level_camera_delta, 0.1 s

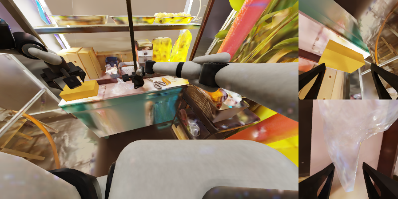R -112 384 534, -42 87 26, -34 -41 84, 55. L -386 249 349, -23 95 19, -64 -1 -77, 90. Base. Camera 411, 0 71 70, 100 0 0

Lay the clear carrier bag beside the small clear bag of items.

R500500500500500500499 L500500500500500500499 B500500500
